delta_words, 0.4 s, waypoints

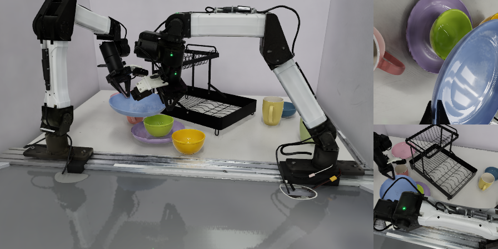R -59 310 917, -14 93 34, 43 36 -83, 36. L -221 348 1132, 35 89 -28, 50 -43 -75, 6. Camera 498, 0 38 92, 100 0 0

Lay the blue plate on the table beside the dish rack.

R right 2 up 14 away 11 tipaway 4 cw 4 tipleft 3 open 1 L right 40 down 2 near 10 tipnear 1 ccw 4 tipright 3 close 6
